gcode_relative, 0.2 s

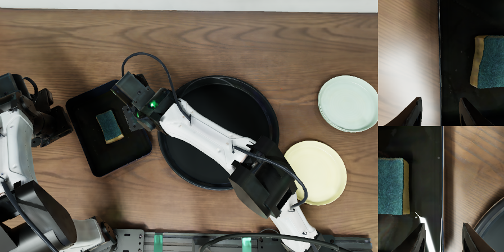R 338 172 110, 31 31 -90, 45 -88 -15, 31. L 277 369 128, 19 -7 -98, 45 -88 15, 32. Camera 31 22 915, 32 2 -95, 3 -100 -1

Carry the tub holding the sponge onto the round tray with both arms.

T1 G91 G1 X11.3 Y11.4 Z-29.4 A0.4 B-0.3 C0.4 S31.5
T2 G91 G1 X3.9 Y-3.0 Z-35.0 A-0.3 B0.2 C0.5 S32.5
